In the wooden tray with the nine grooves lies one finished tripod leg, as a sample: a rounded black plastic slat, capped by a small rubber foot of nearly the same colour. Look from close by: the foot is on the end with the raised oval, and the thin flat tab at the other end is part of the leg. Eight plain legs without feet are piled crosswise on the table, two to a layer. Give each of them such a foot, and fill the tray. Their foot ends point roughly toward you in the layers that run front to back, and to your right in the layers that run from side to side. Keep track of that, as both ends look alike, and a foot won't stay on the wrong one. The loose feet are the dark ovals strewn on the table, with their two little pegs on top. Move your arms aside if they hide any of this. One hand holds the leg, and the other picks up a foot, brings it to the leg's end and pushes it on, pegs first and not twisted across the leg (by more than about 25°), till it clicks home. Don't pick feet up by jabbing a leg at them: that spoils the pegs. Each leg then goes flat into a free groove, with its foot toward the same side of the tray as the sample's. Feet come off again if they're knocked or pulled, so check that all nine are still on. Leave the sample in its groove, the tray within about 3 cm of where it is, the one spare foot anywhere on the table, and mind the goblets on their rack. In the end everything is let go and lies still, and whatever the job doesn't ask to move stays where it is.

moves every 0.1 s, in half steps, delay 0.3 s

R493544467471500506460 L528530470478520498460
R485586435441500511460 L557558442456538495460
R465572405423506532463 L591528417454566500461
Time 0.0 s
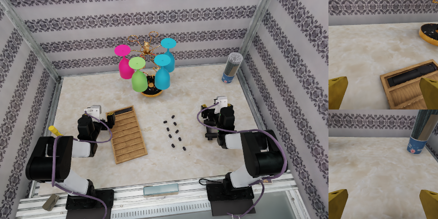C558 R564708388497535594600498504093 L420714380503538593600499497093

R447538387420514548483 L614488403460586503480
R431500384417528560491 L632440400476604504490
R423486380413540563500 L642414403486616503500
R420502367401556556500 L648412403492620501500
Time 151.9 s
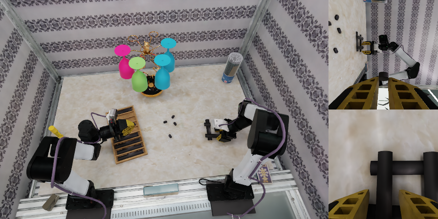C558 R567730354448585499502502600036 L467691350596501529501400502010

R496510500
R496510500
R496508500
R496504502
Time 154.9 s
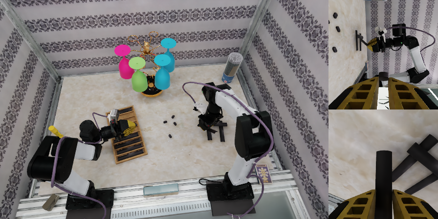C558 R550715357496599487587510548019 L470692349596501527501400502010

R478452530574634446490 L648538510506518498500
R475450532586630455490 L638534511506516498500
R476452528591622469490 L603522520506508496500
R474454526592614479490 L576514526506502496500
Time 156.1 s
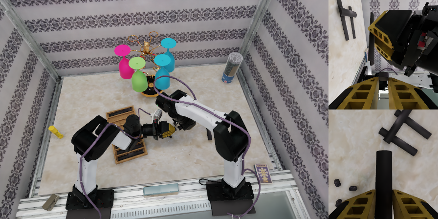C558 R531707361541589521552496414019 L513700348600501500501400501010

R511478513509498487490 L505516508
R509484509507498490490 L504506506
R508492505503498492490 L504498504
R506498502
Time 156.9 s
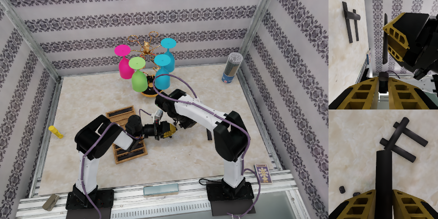C558 R532703363547585525550498414019 L514703349600502502502400502010

R496500500
R496500498
R490502495500496500490
R487502491500494500490
R483502489500492500490
R483502489500492500490
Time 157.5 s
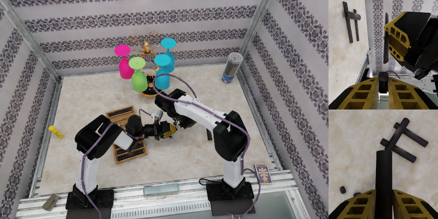C558 R532703363547585526550498414019 L514703349600502502502400502010

R489502491
R492502493
R496502496
R496504496
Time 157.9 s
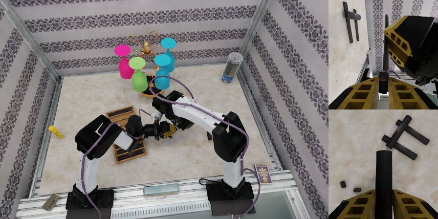C558 R529703361546585527554498416019 L514703349600502502502400502010

R496504496
R496504496
R496504496
R496504496
R496504496
R498504496
R498504496
R498504496
R498504496
R498504496
R498504496
R498502498
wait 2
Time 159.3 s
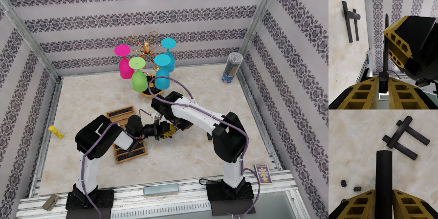C558 R529703361546584528555498416019 L514703349600502501502400502010

R466512479491496517490 L502490520502490496500
R431524460482494531490 L507480541506480494500
R400530442472490544490 L509470559509470493500
R410526445475492538490 L508468557509470493500
R414524447475492538490 L508468557509470493500
R414524447475492538490 L508468557509470493500
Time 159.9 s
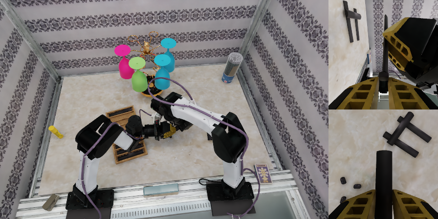C558 R528704361545585528555499416019 L514704349600502501502400502010

R414524447475492538490 L508468557509470493500
R414524447475492538490 L508468557509470493500
R414524447475492538490 L508468557509470493500
R414524447475492538490 L508468557509470493500
R414524447475492538490 L508468557509470493500
R414524447475492538490 L508468557509470493500
R414524447475492538490 L508468557509470493500
R414524447475492538490 L508468557509470493500
R414524447475492538490 L508468557509470493500
R414524447475492538490 L508468557509470493500
R500500500500500500490 L500500500500500500500
hold
R496502498
R494502496
R494502496 L500498502500498500525
R494502496 L500498502500498500525
R494502498 L500498502500498500515
R504498504
R508498507
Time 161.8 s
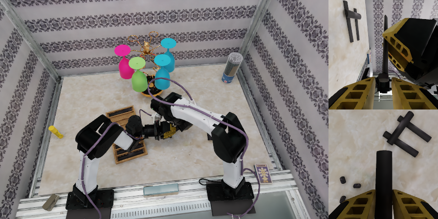C558 R527704360544586527555498417019 L514704349600502501502400502026

R508498507
R507498509 L496498496502502500500
R509498509504500500490 L490496493502504498500
R515500507502500502490 L478500498500502500500
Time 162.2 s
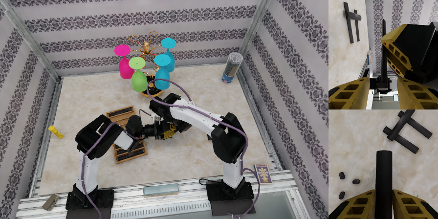C558 R526705359543586527556498417019 L514704350600502502502400502034

R522500504500500504490 L466504501498498502500
R500496502491484509490 L437514509499484510500
R476492500483466515490 L410516517503472516500
R430488501470434522490 L372508522520456528500
R396488502462408525490 L343500532535442537500
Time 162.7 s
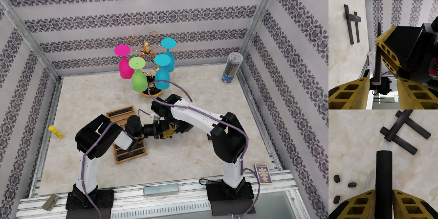C558 R528707359544586524556495417019 L512705350600503504503400502034

R363486509462386529490 L319504532544436554500
R345496510464372529490 L309512529545434566500
R341512504468362526490 L307516527542438578500
R343518502472358526490 L308522523537440585500
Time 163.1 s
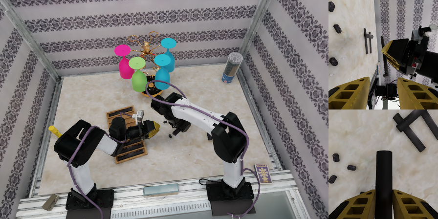C558 R521707358531593520577488437019 L491704354595512528515401493034

R345514504482356531490 L306526521527444594500
R343508506489354535490 L304532515518446602500
R343508504499352538490 L304526517506452607500
R339508505505352542490 L308504523501456610500
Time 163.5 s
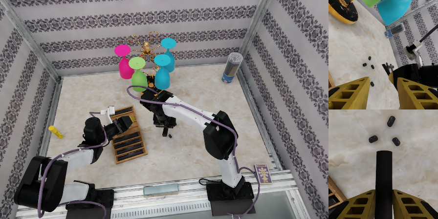C558 R500710358508599514600492497019 L461695362571523567550417475034

R339512503513354545490 L319482528498466608500
R339510503518354550490 L334474523494474604500
R343512502526356552490 L375482514490484581500
R343510502530358554490 L411494509485492561500
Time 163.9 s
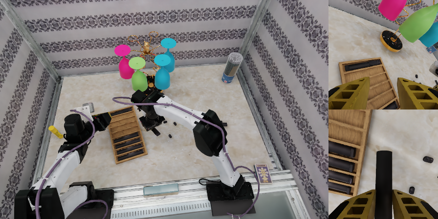C558 R481714358488599506580506560019 L430693368531541586589456489034

R351512506536366553490 L454512498485498537500
R357514509540374553490 L476512494488500519500
R387518505535402545490 L491508491493500510500
R413522503527424538490 L494502494494498504500
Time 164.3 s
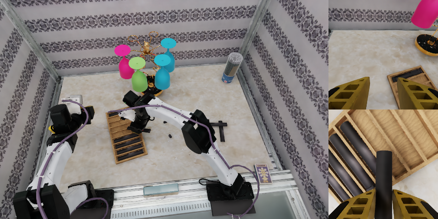C558 R463720359469595497524511596019 L410688372504548588600494498034

R440516499518452529490 L494500494
R452506502512470525490 L496500496
R460496503508482521490 L498496498
R466498499505486516490 L498496498
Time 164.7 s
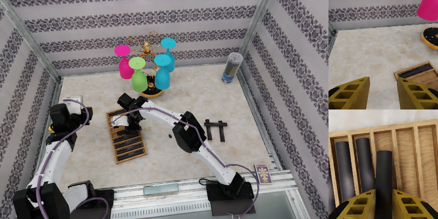C558 R452728359459591491479501598019 L409689372501551586600501498034

R470500496501488514490 L498496498
R472500494499490514490
R472500494499492514490 L500496500
R472500496499492514490 L500494502
